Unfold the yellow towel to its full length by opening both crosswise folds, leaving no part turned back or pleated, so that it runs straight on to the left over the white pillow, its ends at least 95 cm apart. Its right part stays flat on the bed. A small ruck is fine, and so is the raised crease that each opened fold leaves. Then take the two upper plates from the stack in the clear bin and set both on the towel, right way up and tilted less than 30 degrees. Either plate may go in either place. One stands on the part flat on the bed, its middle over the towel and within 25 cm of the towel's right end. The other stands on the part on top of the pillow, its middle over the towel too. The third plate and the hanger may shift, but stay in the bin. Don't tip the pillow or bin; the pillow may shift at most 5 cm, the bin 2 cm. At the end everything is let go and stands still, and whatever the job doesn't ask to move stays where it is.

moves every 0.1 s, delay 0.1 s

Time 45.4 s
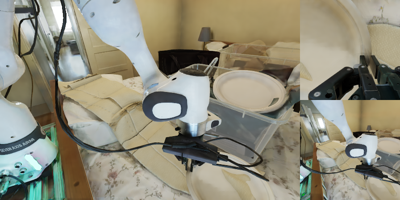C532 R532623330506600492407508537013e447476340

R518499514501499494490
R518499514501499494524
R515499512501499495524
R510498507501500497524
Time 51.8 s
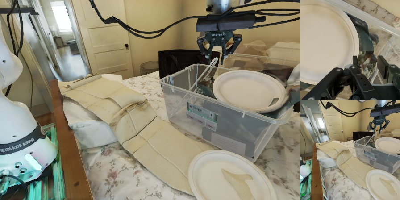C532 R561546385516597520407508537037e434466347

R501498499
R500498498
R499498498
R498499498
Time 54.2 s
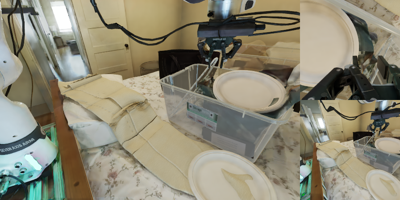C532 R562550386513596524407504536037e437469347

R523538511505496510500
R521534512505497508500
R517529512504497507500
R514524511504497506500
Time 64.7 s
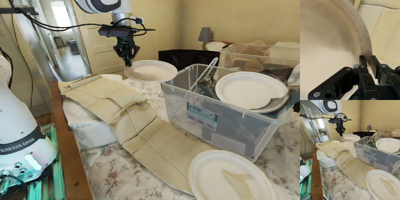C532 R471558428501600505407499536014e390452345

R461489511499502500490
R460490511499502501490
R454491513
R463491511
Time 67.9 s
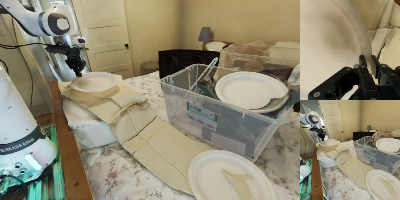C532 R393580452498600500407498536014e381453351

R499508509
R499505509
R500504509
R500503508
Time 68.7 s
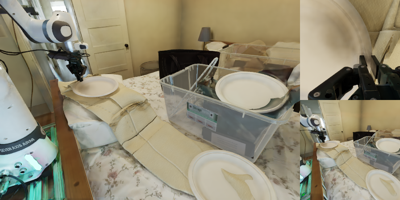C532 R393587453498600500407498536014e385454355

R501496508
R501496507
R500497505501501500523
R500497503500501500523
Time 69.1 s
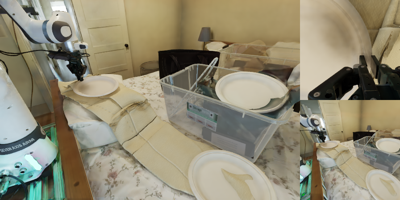C532 R393587454499600502407499536014e385454356

R500497502500501500523
R500497502500500500515
R500498501500500500506
hold
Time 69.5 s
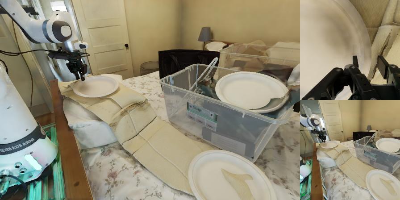C532 R393586455499600503407498537038e385454356

hold
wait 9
R500489499
R500478499
R503461497500500500512
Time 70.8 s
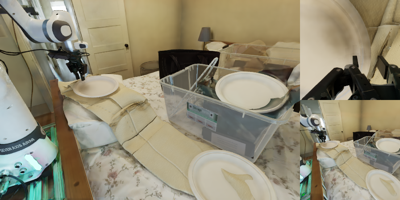C532 R393586455499600502407499537038e385454355

R506447495500500500512
R511440490501499500533
R514437486501498500525
R513445485501498501538
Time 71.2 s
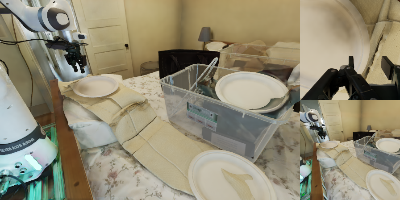C532 R395573454500600501408500539054e379453348

R511453486502498501530
R505470491502498502521
R500484494502497502513
R497494497501497502500
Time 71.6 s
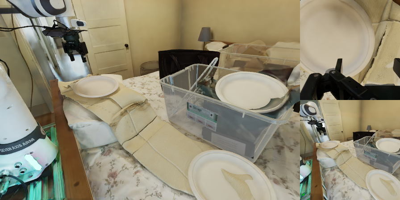C532 R400559451502600501408501539086e372454340

R496499498501497503500
R496500499501498503500
R496500499501498503500
R497500499
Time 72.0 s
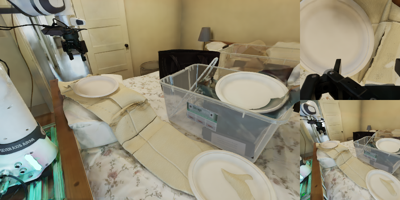C532 R399558450501600501407500538088e371454339

R498500499
hold
hold
hold
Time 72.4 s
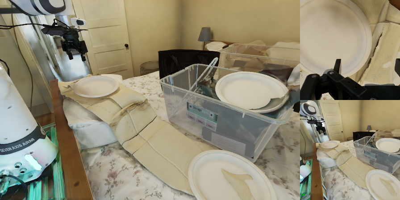C532 R399558450499600502407498537088e372454339

hold
hold
hold
hold
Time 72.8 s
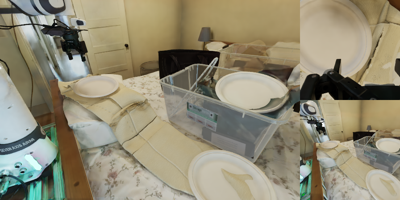C532 R399559450499600502407498537088e372454339

hold
hold
hold
hold
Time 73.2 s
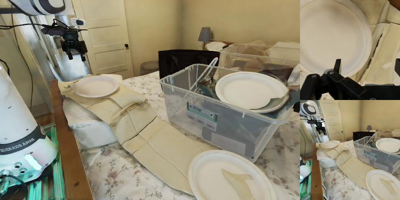C532 R399558450499600502407498537088e371454338

hold
hold
hold
hold
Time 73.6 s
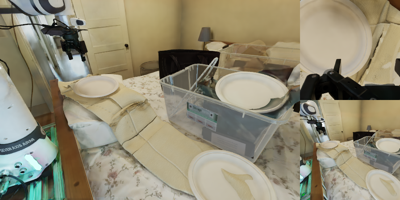C532 R399558450499600502407498537088e371454338

done
